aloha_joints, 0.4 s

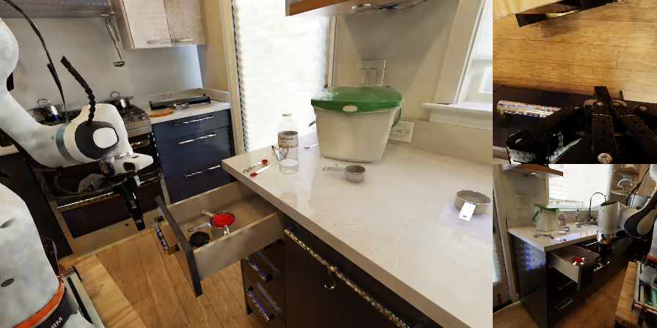R joints 9 -18 30 -168 1 146 50, 251 155 -52, -4 -19 -98, 23 95 -19, 0. Camera 80 -479 372, 64 65 -41, 69 -72 -8
[0.166, -0.312, 0.523, -2.939, 0.025, 2.546, 0.864, 0.01]

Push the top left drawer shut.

[0.037, -0.131, 0.540, -2.887, -0.129, 2.666, 0.934, 0.01]
